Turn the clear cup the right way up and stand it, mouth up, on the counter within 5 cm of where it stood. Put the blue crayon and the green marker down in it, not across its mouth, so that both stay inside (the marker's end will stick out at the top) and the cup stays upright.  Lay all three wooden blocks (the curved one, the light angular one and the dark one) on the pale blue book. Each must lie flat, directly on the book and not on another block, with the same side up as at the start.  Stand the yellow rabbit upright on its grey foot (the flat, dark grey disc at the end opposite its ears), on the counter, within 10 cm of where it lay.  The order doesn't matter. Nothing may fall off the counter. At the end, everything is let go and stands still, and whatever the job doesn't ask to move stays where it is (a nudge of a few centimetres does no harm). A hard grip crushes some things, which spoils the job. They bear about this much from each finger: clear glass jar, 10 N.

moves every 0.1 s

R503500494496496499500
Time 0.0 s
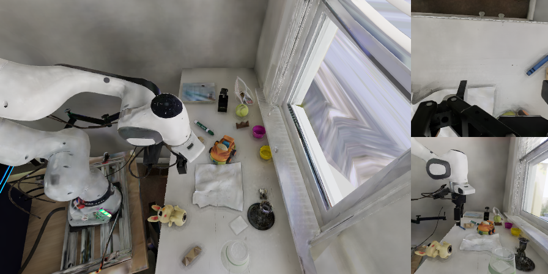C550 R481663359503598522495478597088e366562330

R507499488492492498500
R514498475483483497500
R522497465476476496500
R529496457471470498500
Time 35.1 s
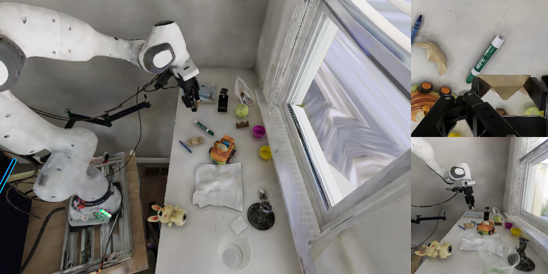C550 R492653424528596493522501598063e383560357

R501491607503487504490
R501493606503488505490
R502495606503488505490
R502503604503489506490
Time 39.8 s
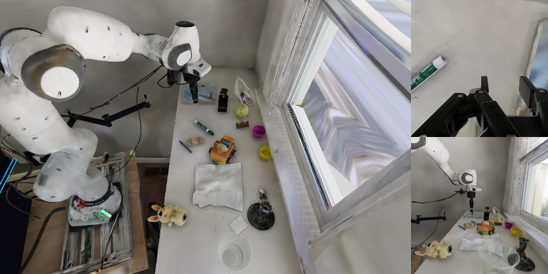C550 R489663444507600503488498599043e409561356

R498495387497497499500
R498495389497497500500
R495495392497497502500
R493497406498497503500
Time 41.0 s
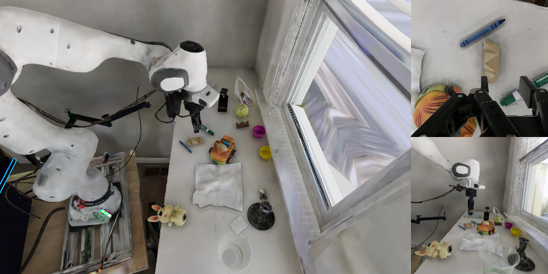C550 R491659394500600501479499598043e383559353

R495505489
R496504490
R499502493
R501501496
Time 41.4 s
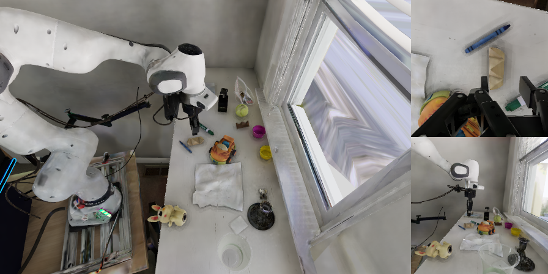C550 R489660391499600500480500598043e381559353

R502500499
R503501501
R503501502
R503501502
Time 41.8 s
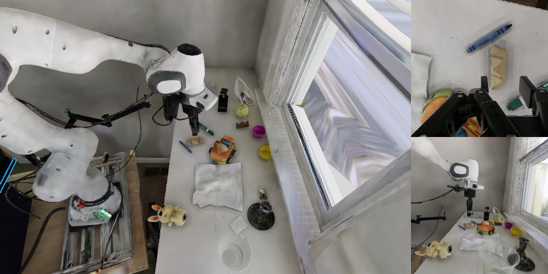C550 R489659391500600500481500598043e380559353

R502501502
R501501501
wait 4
R502511502
R503521502
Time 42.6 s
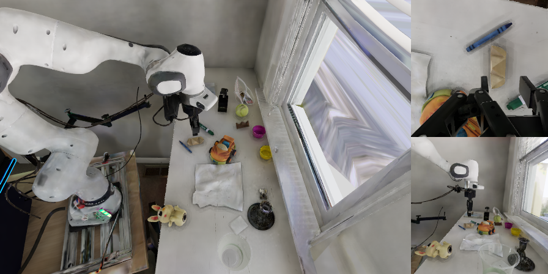C550 R490660391501600500481500598043e380559353

R504535503
R504545502
R504543502
R503537501
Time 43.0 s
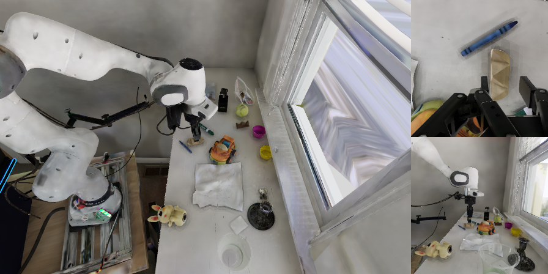C550 R490672392500600502480498598043e387559353

R503526500
R503518499
R502512498497501500500
R502508498497501499500
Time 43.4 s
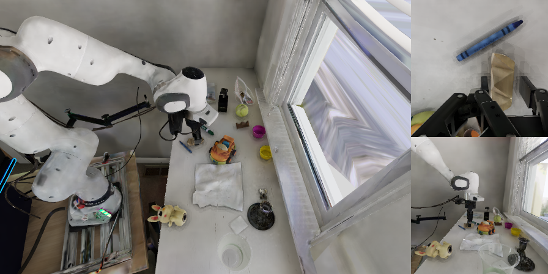C550 R491678392499600503479497598043e391559353

R502506498497501499500
R501505497497501499500
R501504497497501499500
R501504497497501500500
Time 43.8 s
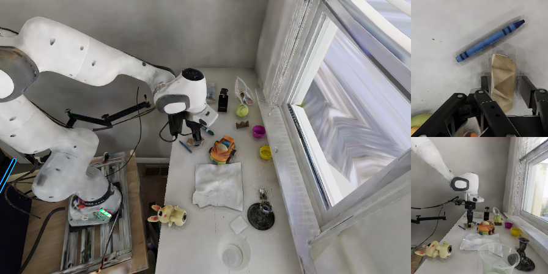C550 R491679393500600503479497598043e392559353

R501503497497501500500
R502503498497501500500
R502502498497501499460
R502502498497501499460
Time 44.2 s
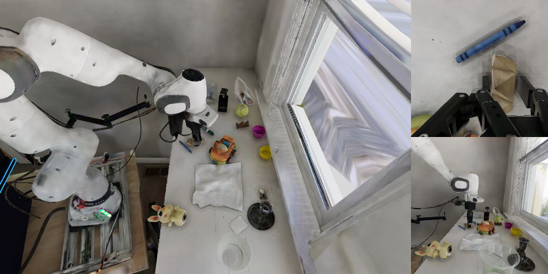C550 R491679393500600503479497598035e392559353

R502501497497501499460
R501501497497502500470
R501501498497502500478
R500501499498501500478
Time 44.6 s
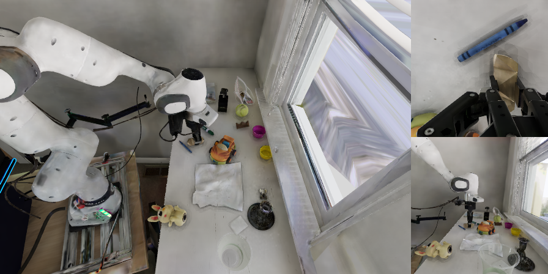C550 R491679392501600501480499598022e392559353

R500502500499500500478
hold
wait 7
R500490501
R500479502
